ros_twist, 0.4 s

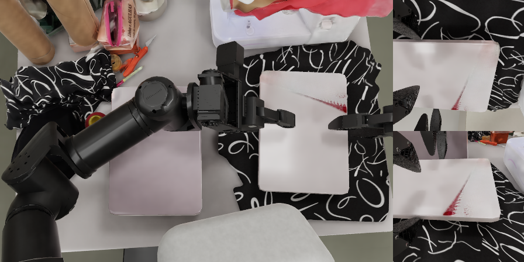R 363 -263 103, -1 69 -73, 0 -73 -69, 77. L 364 -123 99, 0 -60 -80, 2 -80 60, 77. Camera 156 42 1074, 19 1 -98, 4 -100 0

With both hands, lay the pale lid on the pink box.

right_twist: {linear: {x: 0.001, y: 0.000, z: 0.134}, angular: {x: 0.00, y: -0.01, z: 0.00}}
right_gripper: {position: 0.075}
left_twist: {linear: {x: 0.000, y: 0.005, z: 0.138}, angular: {x: -0.16, y: 0.00, z: 0.00}}
left_gripper: {position: 0.075}
